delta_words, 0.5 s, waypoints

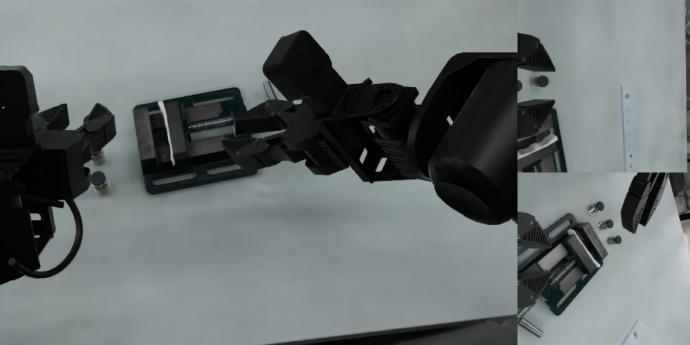R -21 686 385, -63 70 33, 46 0 89, 30. L -216 672 405, -1 64 77, 100 0 1, 36. Camera 771, 0 90 44, 100 0 0

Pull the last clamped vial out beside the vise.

R right 8 up 12 near 2 tipleft 1 open 1 L right 3 up 6 near 12 tipaway 0 open 1
